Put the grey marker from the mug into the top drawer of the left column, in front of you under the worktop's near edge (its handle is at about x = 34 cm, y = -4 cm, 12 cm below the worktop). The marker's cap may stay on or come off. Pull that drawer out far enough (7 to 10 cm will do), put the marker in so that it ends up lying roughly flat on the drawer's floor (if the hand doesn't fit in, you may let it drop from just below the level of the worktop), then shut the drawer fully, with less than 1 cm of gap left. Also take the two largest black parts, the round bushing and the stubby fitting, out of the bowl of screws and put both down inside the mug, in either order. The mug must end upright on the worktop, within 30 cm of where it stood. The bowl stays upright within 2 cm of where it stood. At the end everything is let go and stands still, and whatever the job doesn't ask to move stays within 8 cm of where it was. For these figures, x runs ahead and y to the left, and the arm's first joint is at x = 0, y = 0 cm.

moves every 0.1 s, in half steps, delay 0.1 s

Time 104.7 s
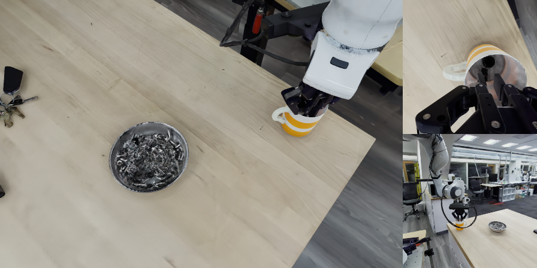C563 R550624325501600500596499529019e565474402

R500382503
R502350506
R504332507
R505358509502498499530
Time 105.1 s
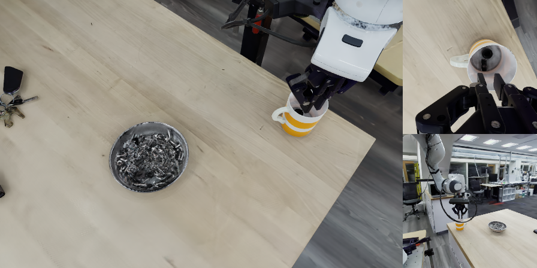C563 R549611324500600500596500528019e571469409

R506388511502496499530
R509434511502496496528
R509468508502496496518
R508486506502496493508
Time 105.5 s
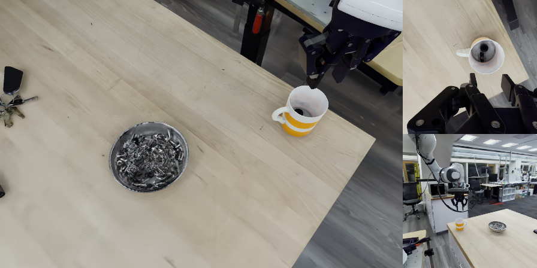C563 R549596324498600500596502528045e579465419

R508494504502496493500
R508494504501496494500
R510494502501498494500
R508494501
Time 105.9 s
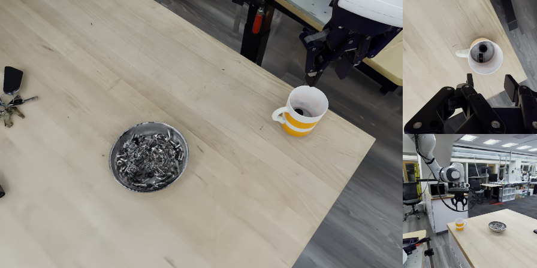C563 R549595325499600500596501529049e579464419

R506494501
R502492499
R499494498
R499494498
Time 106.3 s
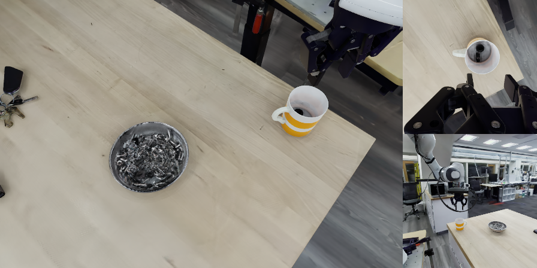C563 R550595325501600500596499529049e579464420

hold
hold
hold
hold
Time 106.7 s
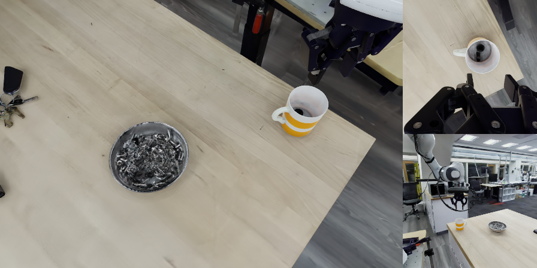C563 R550594325501600500596499529049e580464420

hold
hold
hold
hold
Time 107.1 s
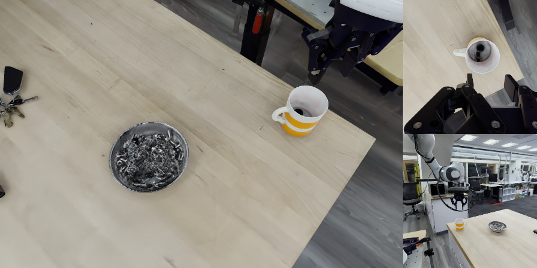C563 R550594325501600500596499529049e580464420

hold
hold
hold
hold
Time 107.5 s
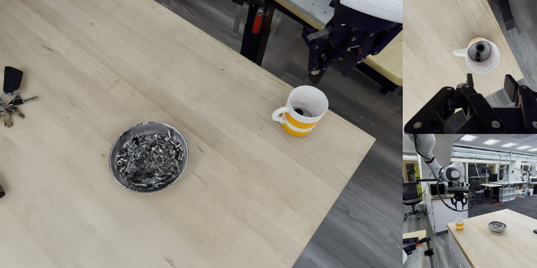C563 R550594325501600500596499529049e580464420

hold
hold
hold
hold
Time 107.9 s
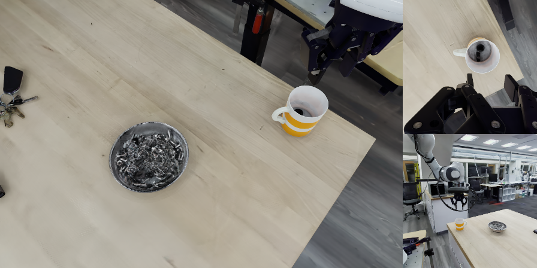C563 R550594325501600500596499529049e580464420

done
